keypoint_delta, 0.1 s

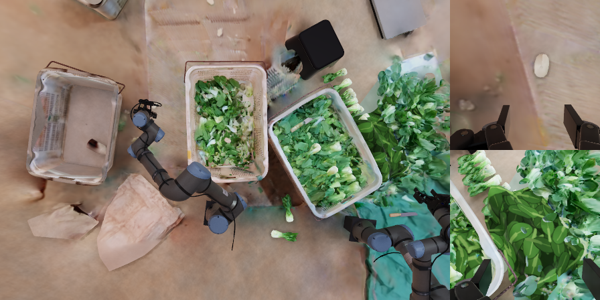R 1126 1574 -337, 5 87 49, 99 1 -12, 88. L -387 2019 86, -5 98 20, 97 10 -24, 56. Camera 2193, 5 100 -8, 100 -5 0

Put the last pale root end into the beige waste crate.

R500500500 L512564530502499492516502507
